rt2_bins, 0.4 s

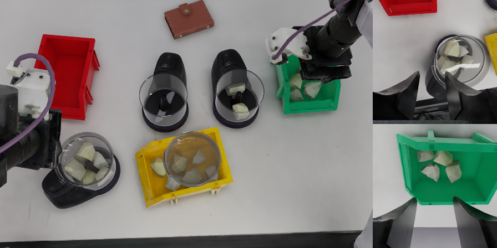R 410 -264 123, 3 20 -98, 99 14 6, 57. L 230 263 171, 57 -10 -81, -18 -98 0, 40. Camera -1 13 868, 36 0 -93, -1 -100 0

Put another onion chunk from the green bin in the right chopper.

0 127 127 123 128 131 126 83 128 128 128 128 128 128 136
